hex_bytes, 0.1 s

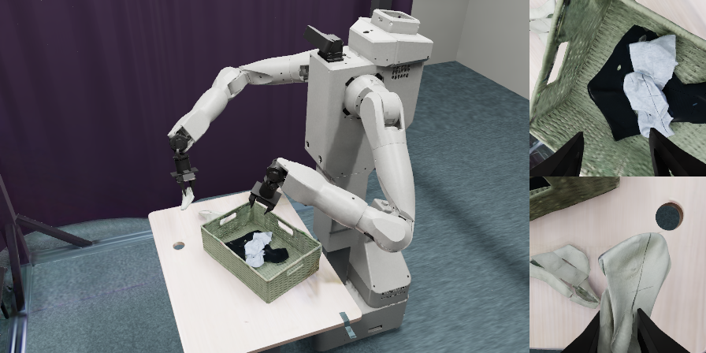R -302 1146 1559, 16 94 -31, -93 4 -36, 25. L -21 1112 1417, -31 93 18, 89 35 -31, 51. Camera 1302, 0 56 83, 100 0 0

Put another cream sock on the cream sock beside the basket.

80F75285B7A57E87E2FFF8008008008008008006C2
